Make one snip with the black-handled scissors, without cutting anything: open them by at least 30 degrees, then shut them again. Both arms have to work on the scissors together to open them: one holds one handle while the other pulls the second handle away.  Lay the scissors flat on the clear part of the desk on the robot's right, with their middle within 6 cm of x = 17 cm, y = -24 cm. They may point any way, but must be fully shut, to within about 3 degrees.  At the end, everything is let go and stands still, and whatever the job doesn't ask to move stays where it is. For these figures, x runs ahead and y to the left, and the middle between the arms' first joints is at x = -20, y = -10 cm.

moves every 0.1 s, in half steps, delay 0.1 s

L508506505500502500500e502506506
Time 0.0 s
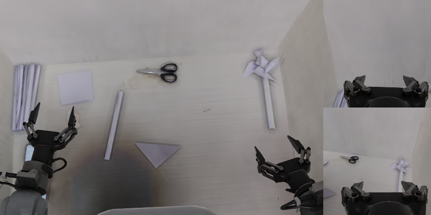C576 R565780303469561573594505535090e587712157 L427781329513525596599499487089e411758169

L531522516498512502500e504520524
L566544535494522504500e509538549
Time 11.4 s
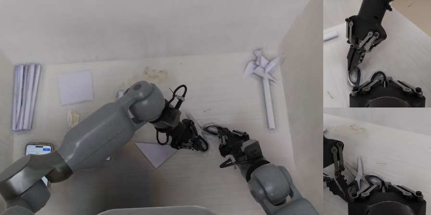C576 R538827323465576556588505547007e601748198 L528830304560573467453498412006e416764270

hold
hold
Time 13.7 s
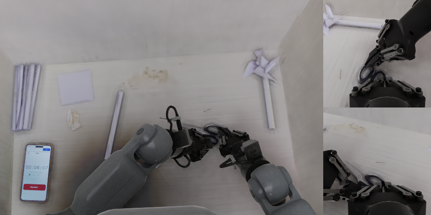C576 R539828323466576556588505547007e598750197 L537831310566573514522498403006e427779236

R500500498500500500510 L500498502500500498510
R498502498500500500508 L500500500500500500508
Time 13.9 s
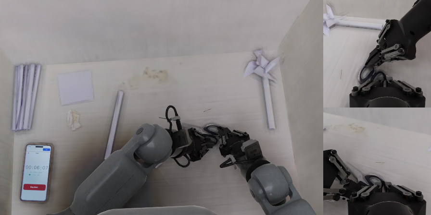C576 R538829322466576556588505547015e598750197 L536831311567573515523499403014e427779236

L502500494
L502500494
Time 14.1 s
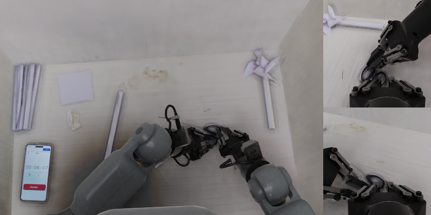C576 R538829322466576556588505547016e598750197 L536831311567573515523499403015e427779236

hold
hold
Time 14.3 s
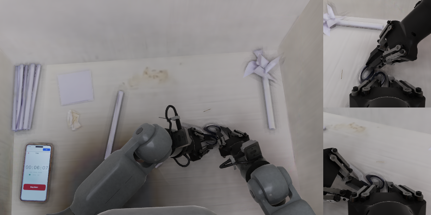C576 R538829322466576556588505547016e598750196 L537831311567573515523499403015e427779236

R502492498 L498494498500498498500
R502486494 L494486498500496496500
R509470483504502502500 L480472495503492492500
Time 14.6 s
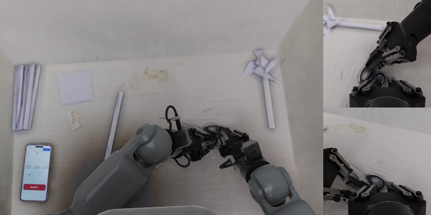C576 R538828322466576556588505547016e598749195 L537830310568572515523499403015e426779234

R516460473506502502500 L470460492503490490500
R523456461506502502525 L465452488505488486524
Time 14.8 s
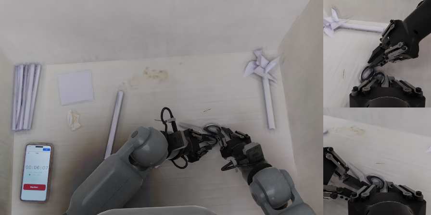C576 R540824320465574558588505547016e599745192 L534826310569570518527499404015e424779230

R523454457506504502525 L461446487505486484524
R523458451504504502517 L457450483505486486517
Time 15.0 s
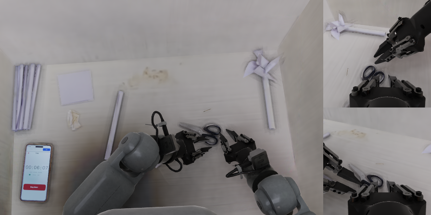C576 R542819316465572560589505546036e600740187 L530821308572565523531499405035e421779223

R523460449504502502505e519426453 L459448485505486486500
R519472459504502502500e518436467 L469462486503488488500
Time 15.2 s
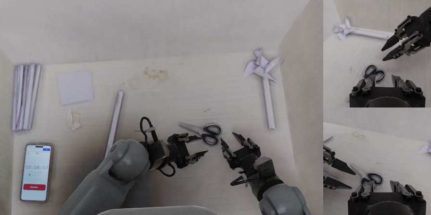C576 R544814312465570562589505545040e601734182 L526816307574561527536499407039e418778217

R516484469 L477474490503492492500
R507492484 L488488495
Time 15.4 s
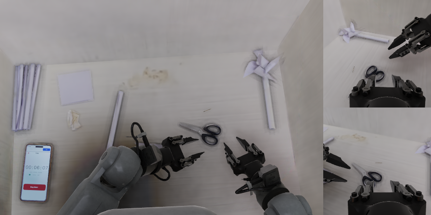C576 R546813308465570563590505544040e603730180 L524813305575559530538498408039e417778213

R502494496 L494496502
R500496500
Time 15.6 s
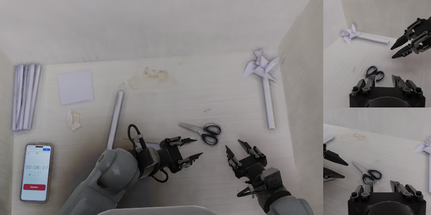C576 R546813308465570562590505544040e603728179 L523812305575559530538498408039e417777211

hold
R498496502
R498496502
hold
